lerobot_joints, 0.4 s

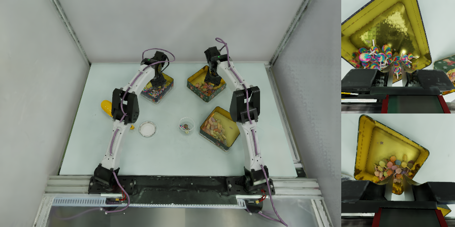R joints 15 144 134 -57 14 36, 539 -179 68, 43 -14 -89, -38 -92 -4, 29. L joints -21 151 140 -59 -13 -45, 535 118 45, 41 8 -91, 43 -90 12, 21. Camera -179 13 951, 51 3 -86, 2 -100 -3
{"right_j1.pos": 15.0, "right_j2.pos": 143.6, "right_j3.pos": 133.6, "right_j4.pos": -57.3, "right_j5.pos": 14.4, "right_j6.pos": 35.6, "right_grip.pos": 33, "left_j1.pos": -21.5, "left_j2.pos": 150.6, "left_j3.pos": 140.4, "left_j4.pos": -59.0, "left_j5.pos": -13.1, "left_j6.pos": -45.0, "left_grip.pos": 24}

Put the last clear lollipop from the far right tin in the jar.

{"right_j1.pos": 14.9, "right_j2.pos": 146.5, "right_j3.pos": 135.1, "right_j4.pos": -57.9, "right_j5.pos": 14.3, "right_j6.pos": 35.5, "right_grip.pos": 33, "left_j1.pos": -21.4, "left_j2.pos": 143.9, "left_j3.pos": 138.9, "left_j4.pos": -58.5, "left_j5.pos": -13.1, "left_j6.pos": -44.8, "left_grip.pos": 0}
